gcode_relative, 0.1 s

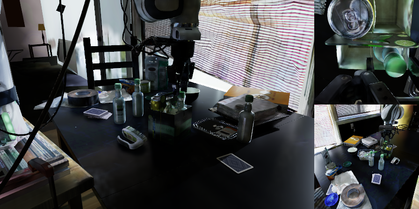R 491 -243 173, -3 1 -100, 99 15 -3, 45. Camera -100 -738 391, 66 68 -33, 72 -70 0

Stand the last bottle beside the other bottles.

G91 G1 X-0.3 Y0.5 Z0.6 A-0.1 B0.1 C0.1 S45.5
